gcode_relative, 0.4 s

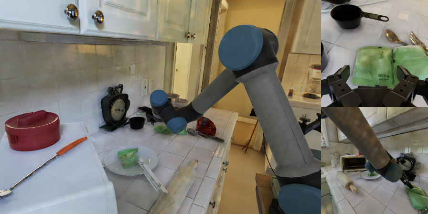R 467 -494 47, -11 -69 -71, -99 14 1, 85. Camera 511 505 469, -3 -95 -31, -100 1 6

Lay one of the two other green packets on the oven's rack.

G91 G1 X-1.8 Y-5.7 Z-15.1 A-0.1 B-0.3 C-0.5 S85.0
